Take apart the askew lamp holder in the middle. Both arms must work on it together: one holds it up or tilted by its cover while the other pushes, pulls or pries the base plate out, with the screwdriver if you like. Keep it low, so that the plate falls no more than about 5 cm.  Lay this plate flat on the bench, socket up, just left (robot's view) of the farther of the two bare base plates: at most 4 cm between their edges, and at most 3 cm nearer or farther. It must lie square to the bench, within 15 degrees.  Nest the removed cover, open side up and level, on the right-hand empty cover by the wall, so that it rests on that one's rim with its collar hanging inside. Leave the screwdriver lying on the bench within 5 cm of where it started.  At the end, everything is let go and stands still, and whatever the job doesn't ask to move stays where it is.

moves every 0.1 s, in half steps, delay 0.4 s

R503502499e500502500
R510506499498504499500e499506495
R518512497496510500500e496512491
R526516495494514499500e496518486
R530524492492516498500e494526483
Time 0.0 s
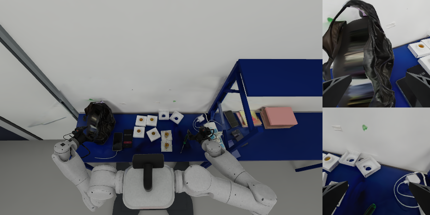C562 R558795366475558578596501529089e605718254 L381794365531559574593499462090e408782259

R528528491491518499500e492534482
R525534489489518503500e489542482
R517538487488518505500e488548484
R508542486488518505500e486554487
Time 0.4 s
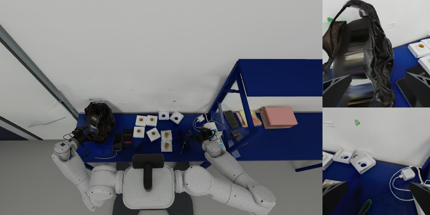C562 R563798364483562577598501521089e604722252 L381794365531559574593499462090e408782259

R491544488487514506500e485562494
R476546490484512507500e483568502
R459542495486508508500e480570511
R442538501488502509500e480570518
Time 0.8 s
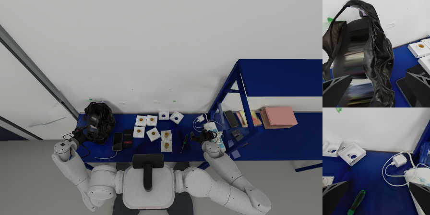C562 R566806362492568573600504508089e601732249 L381794365531559574593499462090e408782259

R431534504486498508500e478570526
R419526508489492507500e477568535
R412518511492488507500e476562541
R412512511492486502500e477556547
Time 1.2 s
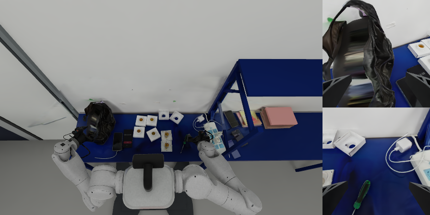C562 R559816360493576565600509501089e598745251 L381794365531559574593499462090e408782259

R411504513495484501500e477550551
R415498515496482502500e480542551
R426496512497482501500e481534549
R437494512499484497500e484526544
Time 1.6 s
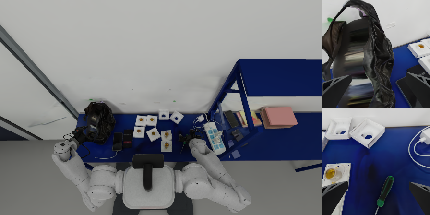C562 R543820361486580558599511508089e593757258 L381794365531559574593499462090e408782259

R448494509499486497500e485520538
R461494507499490497500e488514528
R477496503501494498500e493508517
R490498501e497502505
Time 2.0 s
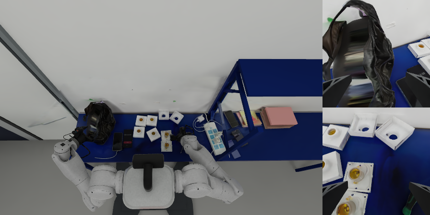C562 R528820364480582554597511520089e590765267 L381794365531559574593499462090e408782259

hold
hold
hold
hold
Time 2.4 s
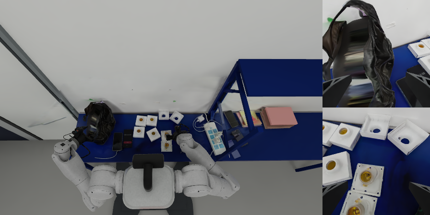C562 R523819365478582553596510525089e588767272 L381794365531559574593499462090e408782259

L538472490505506499500
L577444480510514494500
L591436474513516494500e511492458
L589438475513516494500e505488452
L552472482504510498500
L513496494
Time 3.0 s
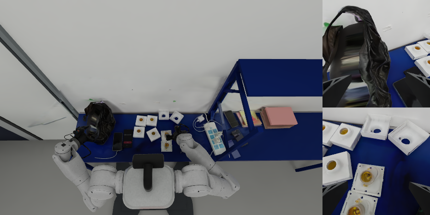C562 R522819365478582553596510525089e588767272 L390788363536556575590499457090e409782256

hold
hold
hold
L505504503e502500501
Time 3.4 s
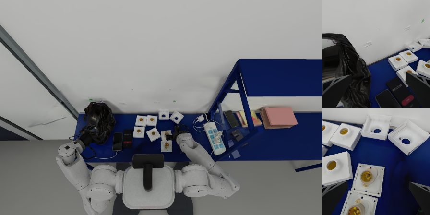C562 R522819365478582553596510525089e588767272 L400780360542550575587499451090e411781251

L515514514498504499500e501502505
L532530525498508496500e502504513
L547542539498510496500e503506518
L565552547496512495500e503508523
L584562551495514497500e504508528
L600570551494518499500e504510533
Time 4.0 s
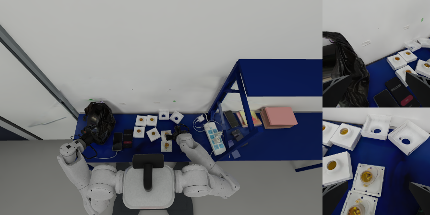C562 R522819365478582553596510525089e588767272 L404783363545551574586497449090e411782252

L619576546494522499500e505510535
L629578541493524500500e504508537
L638580529494526503500e504508537
L640580519496526507500e504506537
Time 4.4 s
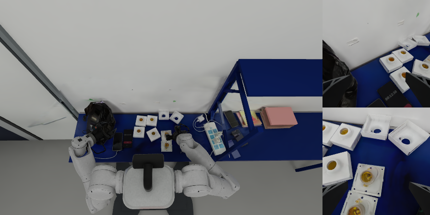C562 R522819365478582553596510525089e588767272 L420797373552553567581494442090e412783257

L640580505495526509500e505506535
L634576492496526511500e505504535
L623570484497526512500e504504533
L608564477498526511500e503502530
